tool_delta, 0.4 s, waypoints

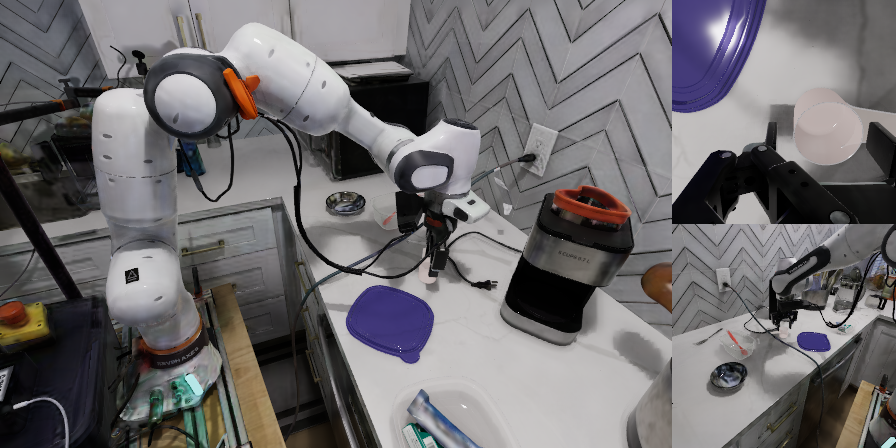R 220 545 599, -3 100 -3, 11 3 99, 68. Camera 592, -1 57 82, 100 2 0

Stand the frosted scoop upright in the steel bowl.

R501503501496497499499
